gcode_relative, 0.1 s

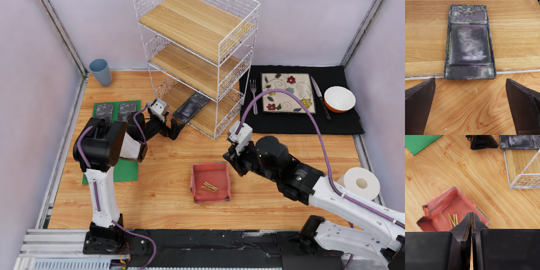R 214 -44 208, 57 72 -40, 78 -63 0, 0. L 455 142 48, 74 -65 -19, -66 -75 4, 86. Camera -162 5 971, 51 2 -86, 1 -100 -2

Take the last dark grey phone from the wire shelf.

T2 G91 G1 X0.0 Y0.0 Z0.0 A0.0 B0.0 C0.0 S87.0
